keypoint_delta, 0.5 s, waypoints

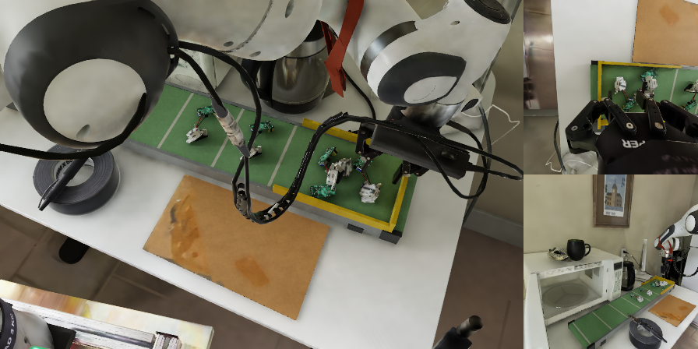R 213 704 442, -16 99 -7, -93 -13 33, 54. Camera 818, 0 85 53, 100 0 0

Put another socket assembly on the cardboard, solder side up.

R494554499499499502508502501
